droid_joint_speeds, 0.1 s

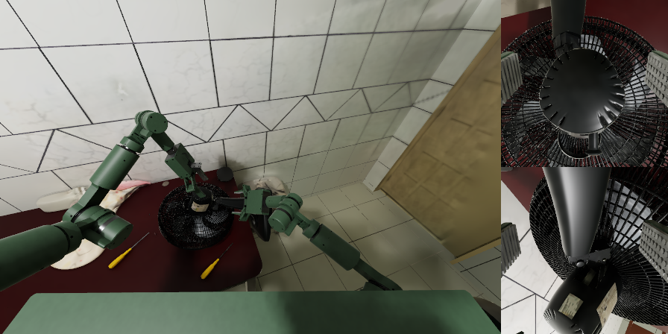R joints 127 -109 43 65 18 -53 -44, 588 74 177, 45 62 -64, -86 10 -51, 85. L joints -141 -93 120 -75 -43 107 45, 592 196 279, 0 -36 -93, -100 -6 2, 85. Torso joints 270. Base. Camera 110 0 846, 74 0 -68, -1 -100 0

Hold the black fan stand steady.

[0.08, -0.08, -0.02, -0.29, 0.04, 0.17, -0.02, 0.00, 0.00, 0.00, 0.00, 0.00, 0.00, 0.00, 0.00, 0.00, 0.000, 0.000, 0.000, 0.00]
